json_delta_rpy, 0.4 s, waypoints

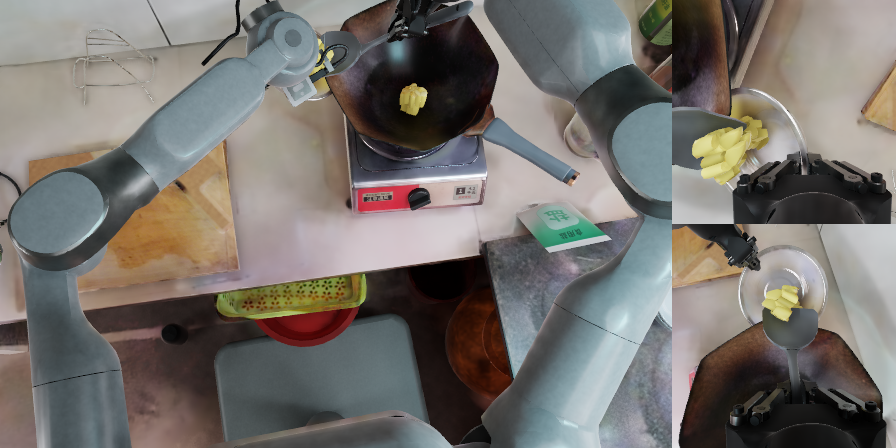R 666 -246 316, 16 27 -95, 96 -27 8, 14. L 671 -40 231, 35 5 -94, -38 92 -10, 8. Camera 144 -54 1194, 24 -5 -97, -19 -98 0

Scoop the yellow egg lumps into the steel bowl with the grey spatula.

{"right": {"position": {"x": 10.6, "y": 34.8, "z": 28.3}, "rotation": {"roll": -10.7, "pitch": 3.4, "yaw": 0.7}, "grip": 0.00}, "left": {"position": {"x": -0.1, "y": 0.1, "z": -0.2}, "rotation": {"roll": 0.1, "pitch": 0.0, "yaw": 0.0}, "grip": 0.00}}
